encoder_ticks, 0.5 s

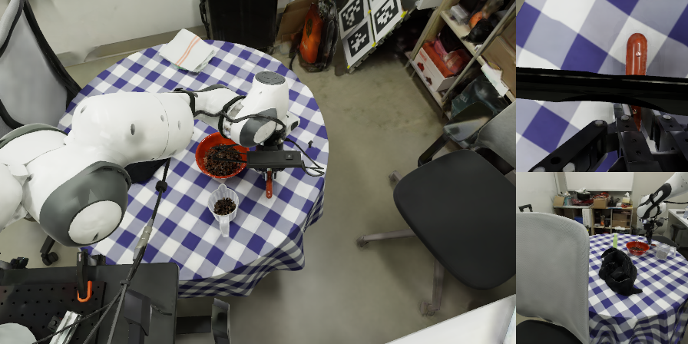R joints -43 79 -10 -52 0 122 -41, 452 -561 34, -23 -1 -97, 6 100 -2, 16. Camera 11 -503 921, 46 -2 -89, -5 -100 0
1561,2944,1936,1454,2044,3433,1583,16

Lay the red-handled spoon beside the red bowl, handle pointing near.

1550,2994,1948,1528,2048,3417,1562,0
